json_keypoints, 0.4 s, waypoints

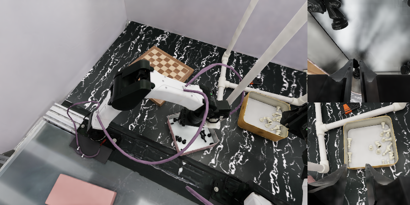R 269 -321 237, 90 -1 -43, -8 -98 -16, 30. L 205 -5 28, 18 8 -98, -94 -26 -20, 10. Camera -120 -10 712, 45 20 -87, 42 -91 1
{"right": {"points": [160.2, -320.0, 287.6, 270.8, -296.5, 240.5, 266.6, -345.4, 232.5]}, "left": {"points": [183.3, -14.6, 145.8, 191.3, -9.3, 25.2, 219.7, -1.4, 31.2]}}

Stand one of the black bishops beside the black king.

{"right": {"points": [160.2, -320.0, 287.6, 270.8, -296.7, 240.6, 266.7, -345.2, 232.6]}, "left": {"points": [154.8, -7.4, 227.4, 184.7, -13.4, 110.7, 206.2, -5.1, 118.3]}}
